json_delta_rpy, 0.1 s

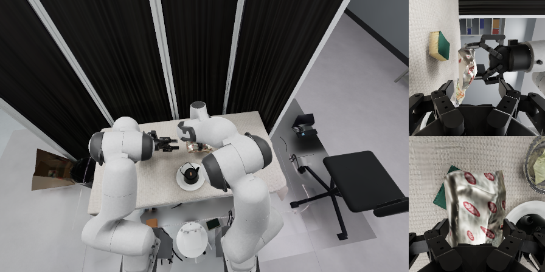R 527 -47 110, -9 -1 -100, -99 -13 10, 80. L 513 89 127, 0 -100 0, 0 0 100, 72. Camera -81 -47 1133, 55 -3 -84, -2 -100 2

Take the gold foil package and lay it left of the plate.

{"right": {"position": {"x": -0.2, "y": 3.0, "z": 0.6}, "rotation": {"roll": 0.1, "pitch": 0.0, "yaw": -0.5}}, "left": {"grip": 0.84}}
